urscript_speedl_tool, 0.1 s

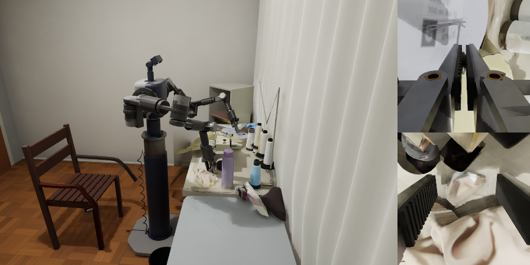R 82 817 1513, 19 97 15, 62 0 -79, 54. L 340 771 2146, 28 71 -65, 29 -71 -65, 4. Camera 849, 0 34 94, 100 0 0

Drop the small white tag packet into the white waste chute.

speedl(in_tool([0.005, 0.001, 0.011, 0.00, 0.00, 0.00]), a=5) # right
rq_move(66) # right
speedl(in_tool([-0.006, -0.006, 0.001, 0.00, 0.00, 0.00]), a=5) # left
rq_move(255) # left
